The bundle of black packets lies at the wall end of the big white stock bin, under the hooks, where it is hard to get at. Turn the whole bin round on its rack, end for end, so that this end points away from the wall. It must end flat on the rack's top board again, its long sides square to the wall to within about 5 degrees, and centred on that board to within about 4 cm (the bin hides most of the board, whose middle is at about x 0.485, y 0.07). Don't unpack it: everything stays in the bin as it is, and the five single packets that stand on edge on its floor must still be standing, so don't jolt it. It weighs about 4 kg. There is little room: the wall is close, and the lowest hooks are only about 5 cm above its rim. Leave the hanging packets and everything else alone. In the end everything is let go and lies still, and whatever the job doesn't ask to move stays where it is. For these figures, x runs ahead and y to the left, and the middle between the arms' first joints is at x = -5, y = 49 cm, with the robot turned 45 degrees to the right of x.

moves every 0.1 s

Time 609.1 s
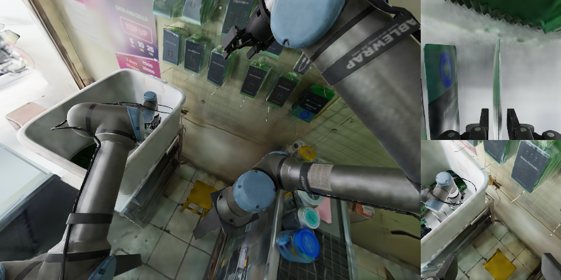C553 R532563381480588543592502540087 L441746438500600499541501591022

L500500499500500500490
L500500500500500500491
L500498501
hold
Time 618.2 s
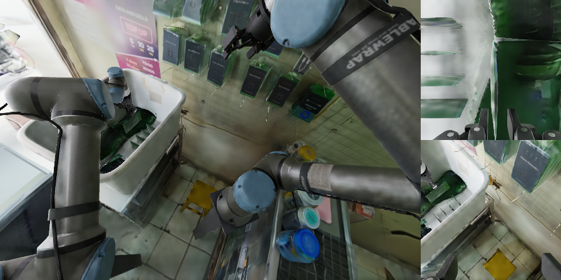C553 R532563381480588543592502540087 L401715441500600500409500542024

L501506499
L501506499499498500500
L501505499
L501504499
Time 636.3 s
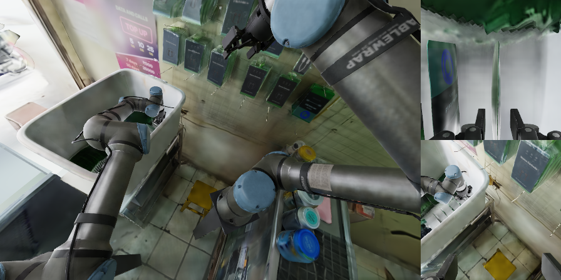C553 R532563381480588543592502540087 L447745452500600501542499591030

L500504497
L500503498
hold
hold
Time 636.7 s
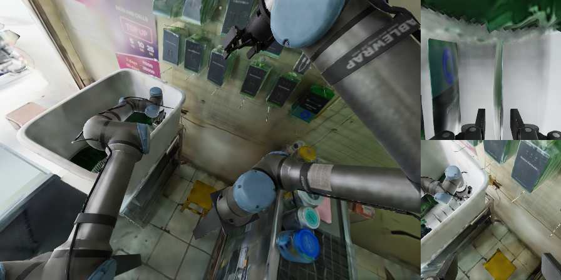C553 R532563381480588543592502540087 L447746451500600501542499591030

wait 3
L500500500500500500506
L500499500500500500506
L500495501500500500506
L500491501
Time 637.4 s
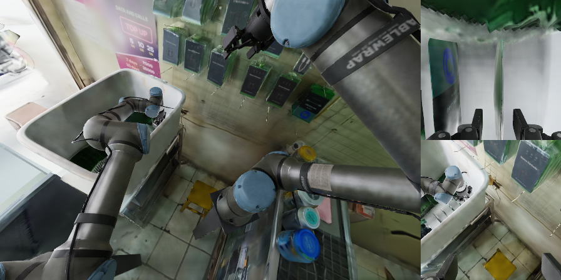C553 R532563381480588543592502540087 L447745451500600501542499591036

L500485501
L500481502501500499500
L500482502
L500482502502500499500
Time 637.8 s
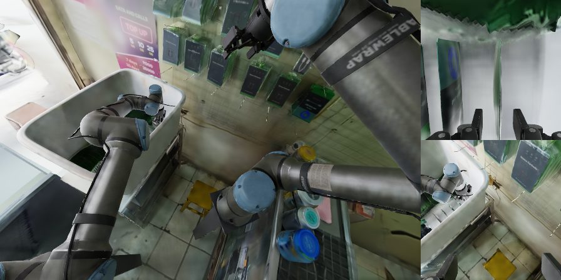C553 R532563381480588543592502540087 L447740451501600501542498591036

L499482501
L499481501502500499500
L498481500
L497481498502500499500
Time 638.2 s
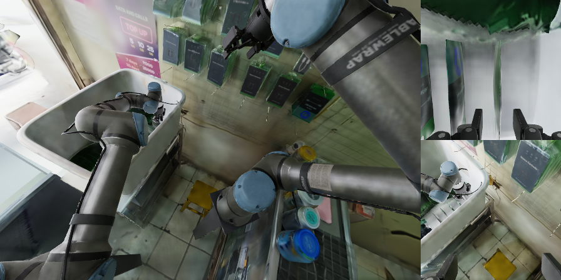C553 R532563381480588543592502540087 L447735450502600503542497591036

L497481498
L497482498
L496483498502500500500
L496483496
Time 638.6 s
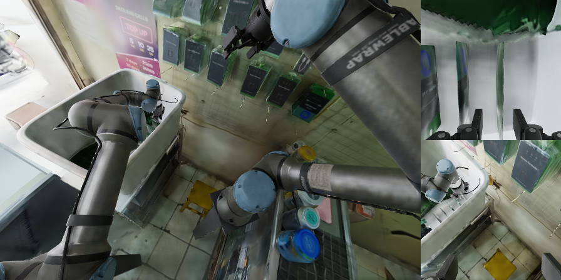C553 R532563381480588543592502540087 L446730449502600504542495591036

L495482495502500499500
L496482496
L495483495502500499500
L495484495
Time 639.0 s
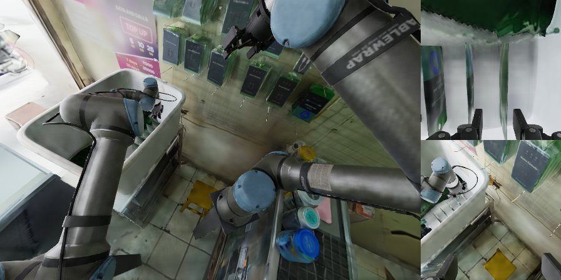C553 R532563381480588543592502540087 L445724446503600506542494591036

L494484494502499500500
L495484495502499500500
L495485493
L494485493
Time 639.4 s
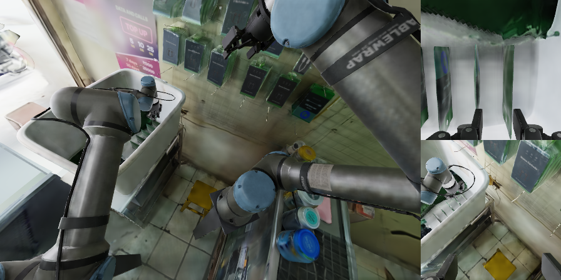C553 R532563381480588543592502540087 L443720443503600507541492591036

L493485492
L493484493
L494484492
L495487494
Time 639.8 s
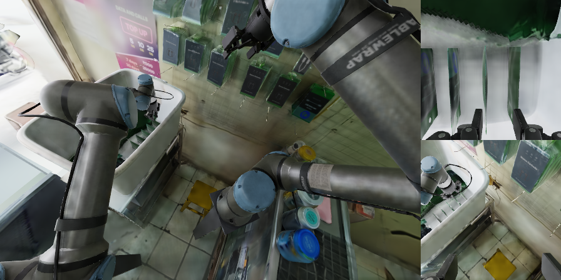C553 R532563381480588543592502540087 L441716440503600507541492591036

L495487494
L494487493
L493485492500500500500
L493485492
